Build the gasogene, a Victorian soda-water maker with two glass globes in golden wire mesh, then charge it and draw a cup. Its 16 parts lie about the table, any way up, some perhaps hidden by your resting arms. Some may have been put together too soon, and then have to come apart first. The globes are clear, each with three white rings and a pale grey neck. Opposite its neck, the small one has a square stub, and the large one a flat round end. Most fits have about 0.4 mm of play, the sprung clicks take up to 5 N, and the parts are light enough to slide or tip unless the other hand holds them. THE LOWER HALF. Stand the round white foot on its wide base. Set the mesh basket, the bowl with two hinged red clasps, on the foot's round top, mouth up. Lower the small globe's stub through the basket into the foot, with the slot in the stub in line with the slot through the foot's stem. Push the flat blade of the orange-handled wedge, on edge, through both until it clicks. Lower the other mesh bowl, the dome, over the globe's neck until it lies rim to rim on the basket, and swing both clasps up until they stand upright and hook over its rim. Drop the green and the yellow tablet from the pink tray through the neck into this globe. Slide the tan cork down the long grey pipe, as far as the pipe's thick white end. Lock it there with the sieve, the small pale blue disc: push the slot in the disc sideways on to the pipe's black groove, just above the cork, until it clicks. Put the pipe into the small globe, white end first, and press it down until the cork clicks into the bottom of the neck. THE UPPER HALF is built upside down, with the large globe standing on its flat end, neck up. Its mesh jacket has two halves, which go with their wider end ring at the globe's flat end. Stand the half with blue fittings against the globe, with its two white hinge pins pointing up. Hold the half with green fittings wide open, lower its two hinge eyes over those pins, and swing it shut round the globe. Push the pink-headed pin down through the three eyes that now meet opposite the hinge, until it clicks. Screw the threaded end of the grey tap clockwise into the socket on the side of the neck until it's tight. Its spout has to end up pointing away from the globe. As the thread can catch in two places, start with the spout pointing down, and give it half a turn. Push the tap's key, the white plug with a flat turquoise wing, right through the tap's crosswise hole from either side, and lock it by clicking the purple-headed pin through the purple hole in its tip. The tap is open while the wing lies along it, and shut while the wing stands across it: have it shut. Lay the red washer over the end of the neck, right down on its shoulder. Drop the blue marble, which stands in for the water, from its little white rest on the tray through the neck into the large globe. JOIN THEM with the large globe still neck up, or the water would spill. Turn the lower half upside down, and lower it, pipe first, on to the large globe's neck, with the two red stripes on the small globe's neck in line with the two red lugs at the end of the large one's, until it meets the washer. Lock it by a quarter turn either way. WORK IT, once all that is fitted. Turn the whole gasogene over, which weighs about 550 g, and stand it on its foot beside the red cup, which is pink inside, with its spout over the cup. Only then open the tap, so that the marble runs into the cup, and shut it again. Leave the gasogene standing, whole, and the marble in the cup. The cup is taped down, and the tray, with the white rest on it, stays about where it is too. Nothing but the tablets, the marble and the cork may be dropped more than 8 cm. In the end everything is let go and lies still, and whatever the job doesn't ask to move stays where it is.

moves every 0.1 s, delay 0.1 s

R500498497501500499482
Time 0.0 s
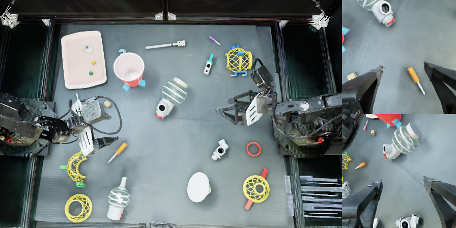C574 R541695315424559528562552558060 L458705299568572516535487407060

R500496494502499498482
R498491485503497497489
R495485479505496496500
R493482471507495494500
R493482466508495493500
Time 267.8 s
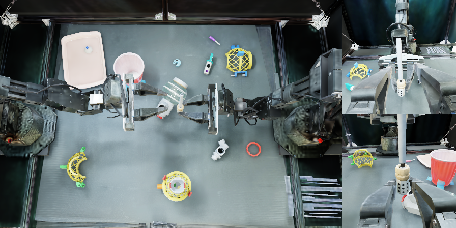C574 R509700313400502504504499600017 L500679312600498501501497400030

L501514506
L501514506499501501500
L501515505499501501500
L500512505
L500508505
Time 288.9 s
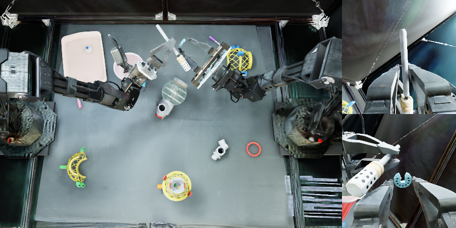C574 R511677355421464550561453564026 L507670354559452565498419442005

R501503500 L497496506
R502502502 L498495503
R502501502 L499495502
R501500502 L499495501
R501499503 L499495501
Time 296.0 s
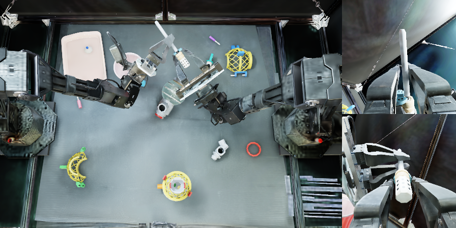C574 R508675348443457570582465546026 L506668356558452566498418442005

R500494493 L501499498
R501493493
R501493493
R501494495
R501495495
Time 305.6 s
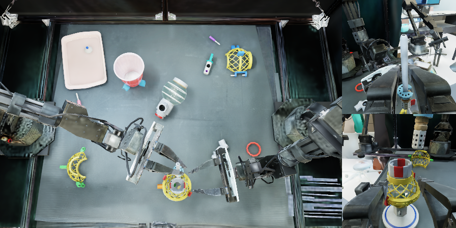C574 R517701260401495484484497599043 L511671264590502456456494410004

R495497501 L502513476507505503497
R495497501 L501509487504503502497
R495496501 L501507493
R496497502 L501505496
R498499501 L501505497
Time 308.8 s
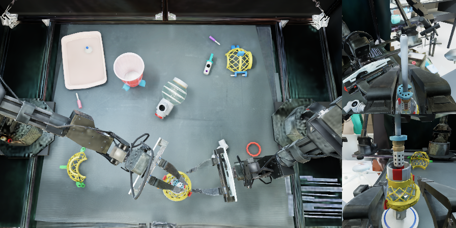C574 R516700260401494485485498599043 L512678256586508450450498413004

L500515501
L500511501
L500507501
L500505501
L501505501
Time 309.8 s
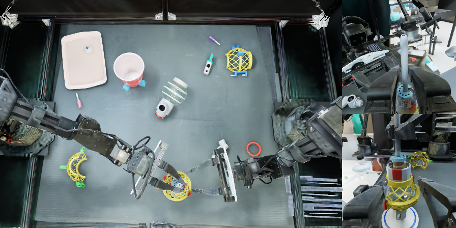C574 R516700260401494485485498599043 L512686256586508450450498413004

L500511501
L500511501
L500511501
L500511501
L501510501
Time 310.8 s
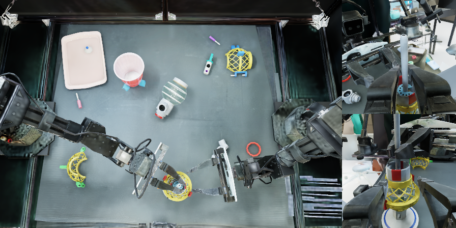C574 R516700260401494485485498599043 L512694256586507450450498413004

L500508501
L500506501
L500504501
L500504501
L499504501
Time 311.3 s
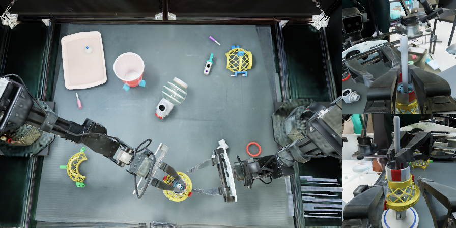C574 R516700260401494485485498599043 L512695256587506450450498413004

L499505501
L499505501
L500504501
L500503501
L500503501
L500503501
L500503501
L500502501
L500502501
L500502501
L500503501
L500503501
L500503501
L500501500500500500521
L500499499500500500521
L501496499500500499515
L501492499
L498492501
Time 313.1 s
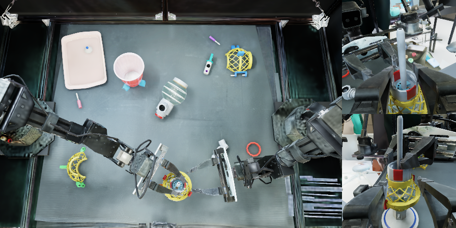C574 R516700260401494485485498599043 L512697256586509450450498413024

L495491503
L488491507
L484490510
L485489511
L488489510
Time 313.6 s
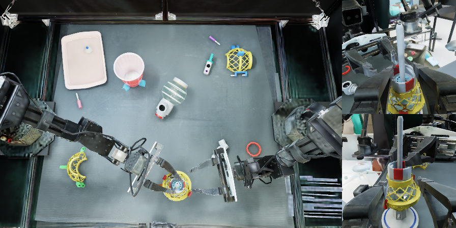C574 R516700260401494485485498599043 L507698258586509450450498413024

L490488508
L492488507
L493487507499500497500
L494487506498500497500
L494487506498500497500
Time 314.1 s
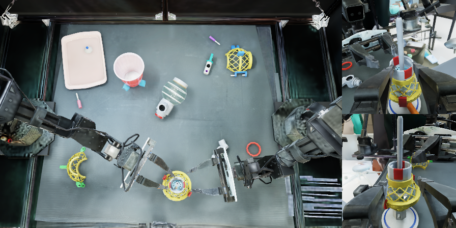C574 R516700260401494485485498599043 L502698260586510450450498413024

L494486506499500497500
L497482505498499496500
L500483503498499496500
L501484502498500496500
L502484501498500496500
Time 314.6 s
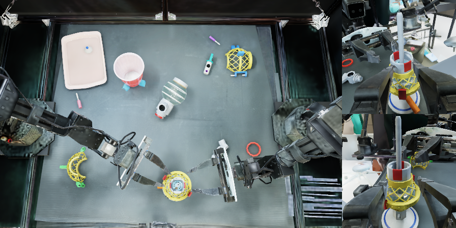C574 R516700260401494485485498599043 L500699261586511450450498413024

L502484501498500496500
L502484501498500496500
L502487501498500497500
L501492501
L501495501
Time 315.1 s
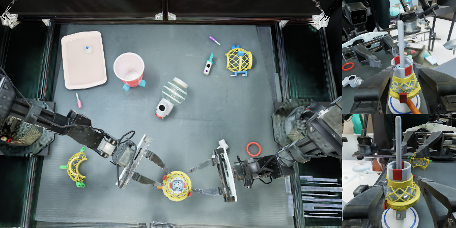C574 R516700260401494485485498599043 L501696262586508450450498413024

L501497500
L501498500
hold
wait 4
R504499501 L499501501505500500536
R508499502 L497502502510500500536
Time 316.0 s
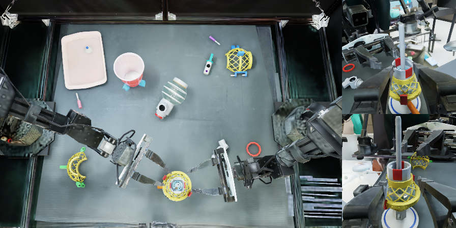C574 R516700260401494485485498599043 L501695262586507450450499413031

R510490505498500501500 L493504504519501499522
R511480505497500503500 L490508506527502499505
R503463507494501504484 L489513509531503501500
R496453508492501505484 L489516511533504502500
R490447510492501506491 L490519513534504503500
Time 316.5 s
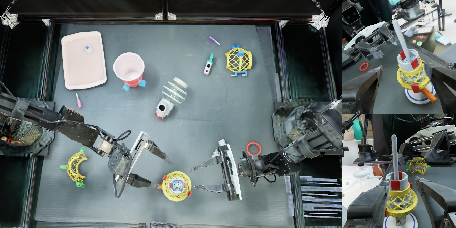C574 R518692262402490486485502599032 L499695266586523454449529419059

R485445513493502506500 L493519515534504503500
R481442512494502506500 L496518517533505504500
R480440512495502506500 L498517519532505504500
R476439515498501505500 L499517521533506505500
R471436518500502505500 L500518525533506506500
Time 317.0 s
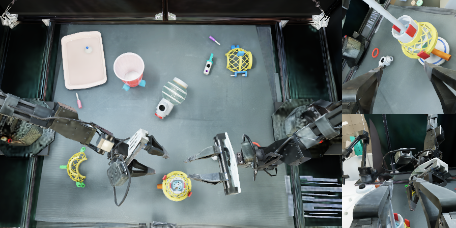C574 R510667268402481490487511599028 L497702276580551468440564453059

R465438525504503502500 L500518529534507508500
R460442530507503498500 L500518534535507510500
R457455540512504493500 L499518538536508512500
R455465548516505489500 L498520541538509514500
R459482558518507483500 L496521541536509516500
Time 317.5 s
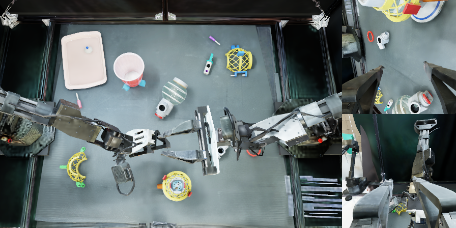C574 R492647282401489493493498600028 L496706290568573493426568500059

R464494564519508480500 L496520542534509518500
R476517594521511468500 L496518539531509519500
R485535621524514457500 L496517538528508519500
R502536616519513460500 L497516536525508520500
R515531594512511467500 L498514536524508520500
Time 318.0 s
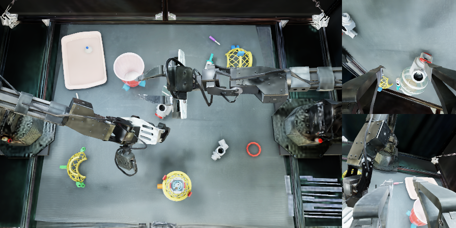C574 R483654318406533510499468595028 L496710305549585519416541535059

R524528567506508473500 L498512533522507520500
R529528558505508474500 L499512532520506520500
R537528556503508475500 L499510524515505516500
R542529554502509475500 L499508517511504512500
R548530548500508475500 L499506510506502507500
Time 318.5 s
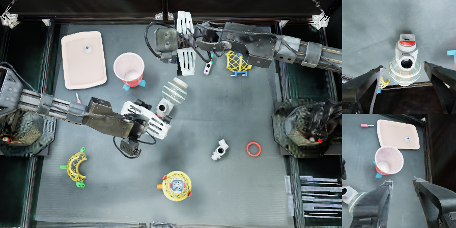C574 R497671351435571528494459591028 L496713317529587540415505552059

R552531543498508474500 L499506504503501504500
R556531536496508474500 L499505502502500503500
R559531532495508474500 L498505502
R562530525493508474500 L499505501
R565531521492508474500 L499506501
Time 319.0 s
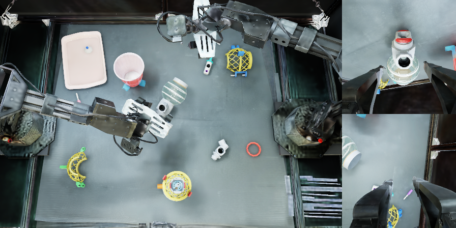C574 R519685365469591529490467594028 L496713318527587542414502552059

R568530513490508474500 L499504500
R572532507488508473500
R571530501487507473500
R570527497486507473500
R554520495488505479500
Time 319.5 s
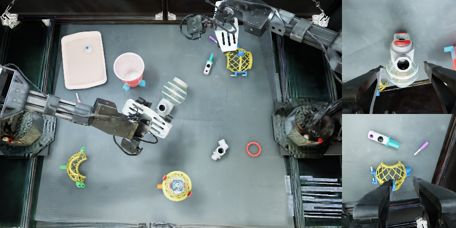C574 R547698371510598515492486599028 L496715318525587543414500552059

R540514496491504485500
R522507496495502492500
R511503497497500496500
R505501498
R503501498
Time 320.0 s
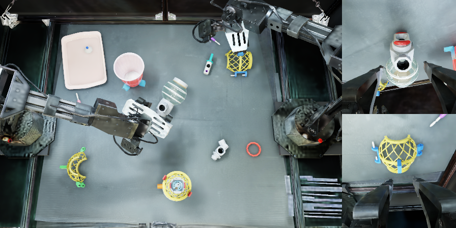C574 R559703370526596506494495600028 L496715318525587543414500552059

R503501498
R503500498
R502500499
hold
hold
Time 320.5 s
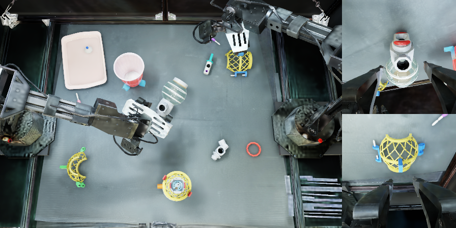C574 R560703370527596505494496600028 L496715318525587543414499552059

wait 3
L501503502
L502506503
L505513507500501500500
L507518510
L508519513
L506517513
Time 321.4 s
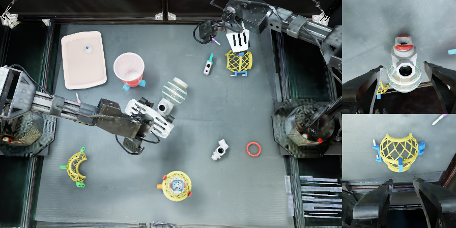C574 R560703370527596505494497600028 L498720320526587542416499554059

L506512510
L505510507
L504509507
L504508507
L503506507
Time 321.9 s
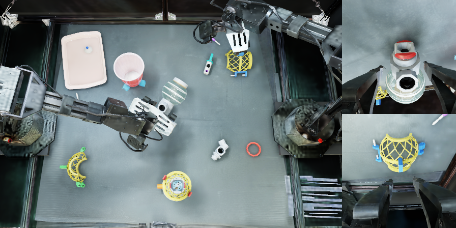C574 R560703370527596505494497600028 L499724322526587542416499554059

L502506506
L502506506
L502505505
L502504505
L502503505
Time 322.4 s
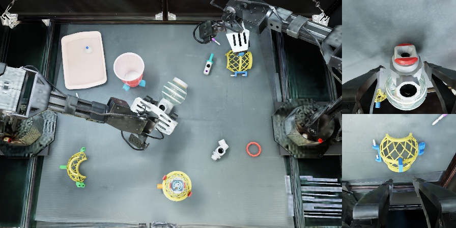C574 R560703370527596505494497600028 L500727324526587542416499554059

L501502505
L500501504
L500500504
L500500504
L500500503
L500500502
hold
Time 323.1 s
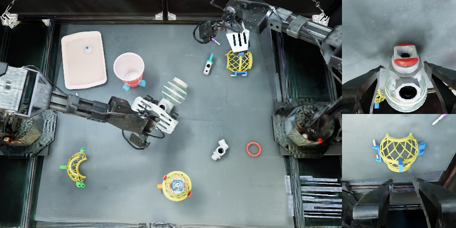C574 R560703370527596505494497600028 L500728325526587542415499553059

hold
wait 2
L500500500500501499460
L500500500500501499460
L499501501500500500460
L497501501500500501460
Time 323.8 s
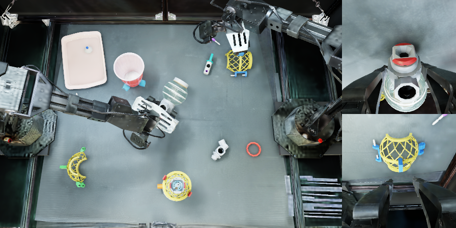C574 R560703370527596505494497600028 L501727325527587542415501553046

L498501500500500501460
L498501500
L498501500
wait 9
L500493500
L500487500
L500479500
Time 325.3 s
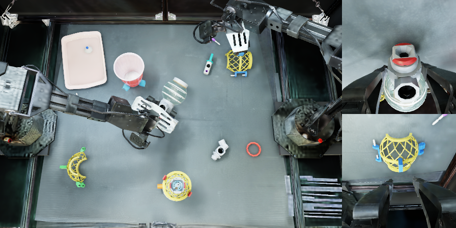C574 R560703370527596505494497600028 L500727325525587542415499553046

L503469500
L506466500500501497490
L509467500500500496490
L510475500500500495490
L510481500500500495490
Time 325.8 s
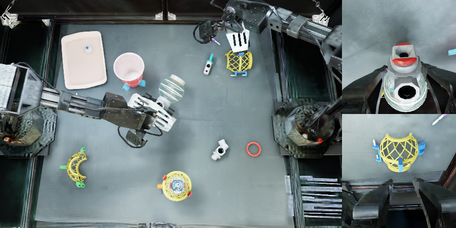C574 R560703370527596505494497600028 L498721325522588542415497552046

L510485500501501496490
L510486500501501496490
L510486499500501496490
L511486499500501495490
L508489499500501496490
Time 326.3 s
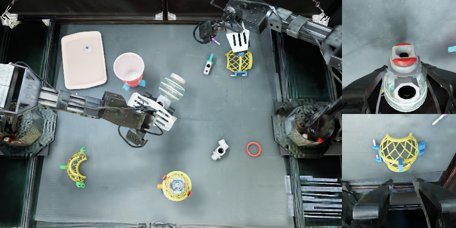C574 R560703370527596505494497600028 L499719325524588542415498552046

L505493500
L503497500
L501499500
hold
hold
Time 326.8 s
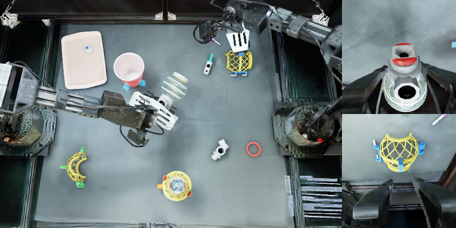C574 R560703370527596505494497600028 L500717325526587542415500553046

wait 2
L501500495497499498490
L502500490494497496490
L505499480486493490490
L507499471480491486490
L506499465476489484490
L506499462474487483490
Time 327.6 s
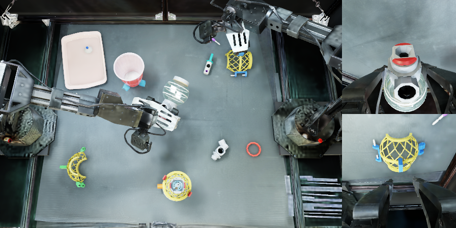C574 R560703370527596505494497600028 L503715319536588530412521543046

L505498462473486484490
L504497462472487485490
L504495463472486485490
L504494467472485486490
L502492469472485487490
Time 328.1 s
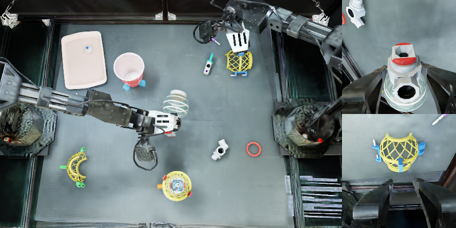C574 R560703370527596505494497600028 L506712305557582504418557503046

L502491472471484487490
L502485474462476483490
L502479476452469479490
L500480484457471481490
L498483492466477485490
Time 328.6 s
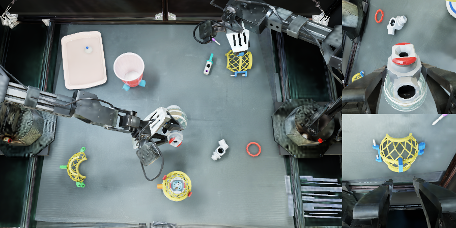C574 R560703370527596505494497600028 L507705297580559489447561441046

L495489500471480489490
L494491505473480489490
L492494510474479489490
L490496514475479490490
L486500519475478490490
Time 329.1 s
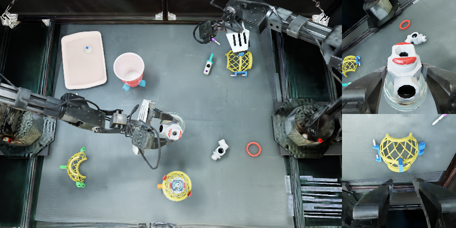C574 R560703370527596505494497600028 L505701299591541496478539410046

L484503523476477490490
L481508526478477491490
L479511527480477492490
L482511522485482494490
L485513516490487496490
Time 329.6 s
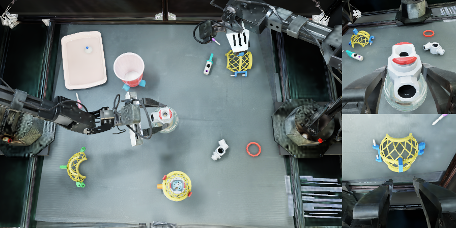C574 R560703370527596505494497600028 L498701311595526519519503402046

L490513507495494499490
L494513501498498501490
L496513498
L496514498501500503490
L496514498501500503490
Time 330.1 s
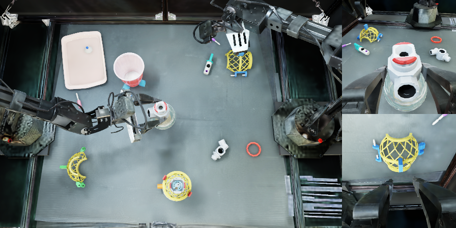C574 R560703370527596505494497600028 L496701313594523523525497403046

L496514497501500503490
L497510497
L498506498
L499503500
hold
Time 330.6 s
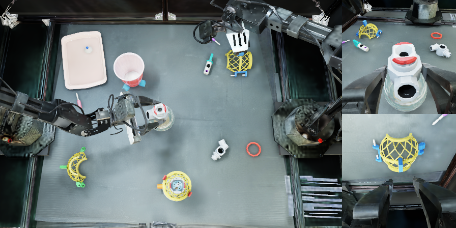C574 R560703370527596505494497600028 L495704312594525524525498403046

hold
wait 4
L500506500
L500509500
L500508499
L500507500
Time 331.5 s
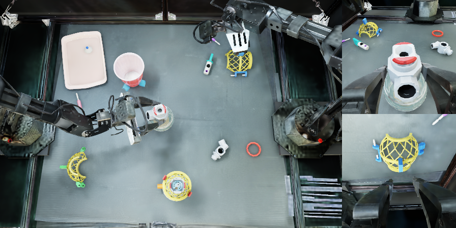C574 R560703370527596505494497600028 L495706312594525524525500403046

L500507500
L500508500
L500509500499500501490
L500507500
L500504501
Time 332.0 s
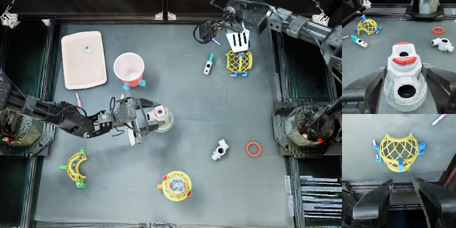C574 R560703370527596505494497600028 L495710312594526524525500403046

L500503501
L500502501
L500501502
hold
hold
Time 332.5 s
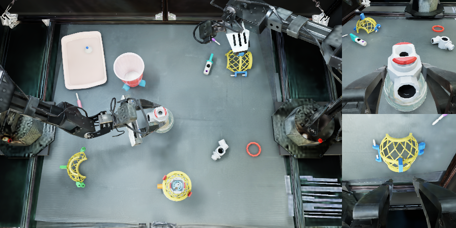C574 R560703370527596505494497600028 L495710312594526523524500403046

hold
L500500501500500500515
L500500500500500500515
L500500500500500500513
hold
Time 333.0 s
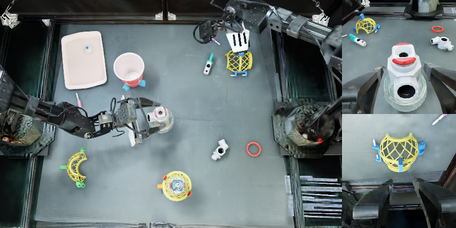C574 R560703370527596505494497600028 L495710312594526523524499403059

L496500499
L493499499
L486496497
L483491495
L482491493
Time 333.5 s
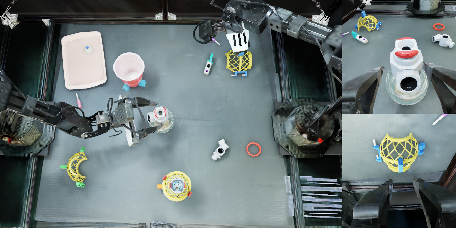C574 R560703370527596505494497600028 L491710311593527524525499403059

L486492494
L488494496
L490494497
L491494497
L491495497
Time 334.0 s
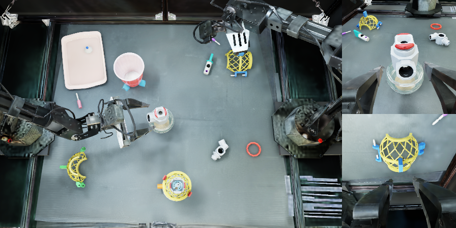C574 R560703370527596505494497600028 L486708310593527524525499403059

L491496496
L492496496
L495497497
L497497498
L499498499
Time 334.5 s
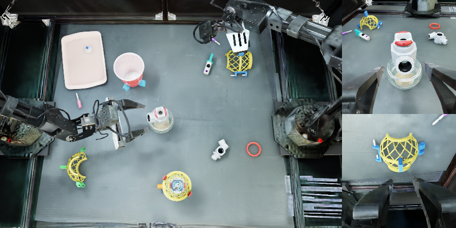C574 R560703370528596505494497600028 L484708309593526524525499403059

L499498498
L499498498
L499498499
hold
hold
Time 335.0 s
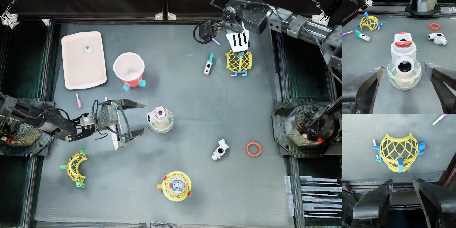C574 R560703370528596505494497600028 L484707309594526524525499403059

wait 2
R501504500
R502507500
R505514499
R507520499
R507523500
R507521499
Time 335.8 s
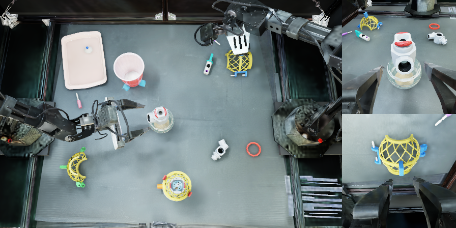C574 R562709370527596505494497600028 L483707309594526523525499403059

R506516499500501499500
R504514500
R504513500
R504512499
R503509499
